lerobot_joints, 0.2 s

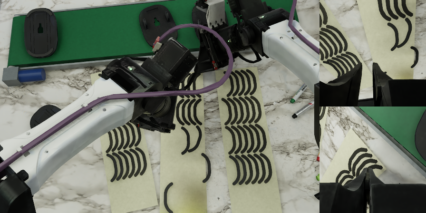R joints 24 134 106 -30 -37 1, 441 0 43, 14 72 -68, 59 -61 -53, 0. L joints -40 101 81 -55 -7 -30, 274 84 97, 27 -5 -96, -18 -98 0, 17. Camera 4 0 852, 38 10 -92, 4 -99 -9
{"right_j1.pos": 24.3, "right_j2.pos": 134.4, "right_j3.pos": 105.5, "right_j4.pos": -30.4, "right_j5.pos": -36.9, "right_j6.pos": 0.8, "right_grip.pos": 0, "left_j1.pos": -40.3, "left_j2.pos": 101.2, "left_j3.pos": 80.6, "left_j4.pos": -55.2, "left_j5.pos": -7.1, "left_j6.pos": -29.9, "left_grip.pos": 20}

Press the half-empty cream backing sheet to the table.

{"right_j1.pos": 24.4, "right_j2.pos": 137.6, "right_j3.pos": 105.4, "right_j4.pos": -29.6, "right_j5.pos": -39.9, "right_j6.pos": 0.4, "right_grip.pos": 0, "left_j1.pos": -45.3, "left_j2.pos": 107.1, "left_j3.pos": 83.7, "left_j4.pos": -52.5, "left_j5.pos": -13.0, "left_j6.pos": -42.3, "left_grip.pos": 21}
